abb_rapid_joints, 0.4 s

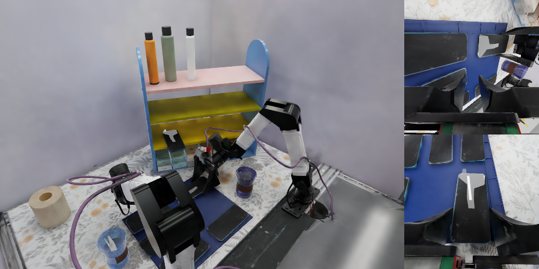R joints 19 112 49 22 -59 -33, 334 -45 31, 9 94 -34, 99 -11 -4, 74. L joints -9 92 58 -28 34 -22, 317 151 89, 30 -61 -73, -2 -77 63, 26. Camera -201 457 750, 60 -59 -54, -70 -71 0
T_ROB_R: MoveAbsJ [18.9,111.7,49.1,22.1,-59.2,-33.4], vmax, fine, tool0;
T_ROB_R: g_MoveTo 73.9;
T_ROB_L: MoveAbsJ [-8.6,92.3,58.2,-27.9,34.1,-22.2], vmax, fine, tool0;
T_ROB_L: g_MoveTo 26.1;

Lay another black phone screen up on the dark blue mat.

T_ROB_R: MoveAbsJ [18.9,112.6,50.3,23.2,-64.2,-34.7], vmax, fine, tool0;
T_ROB_R: g_MoveTo 49.6;
T_ROB_L: MoveAbsJ [-7.8,93.4,57.9,-25.2,36.7,-23.9], vmax, fine, tool0;
T_ROB_L: g_MoveTo 26.0;
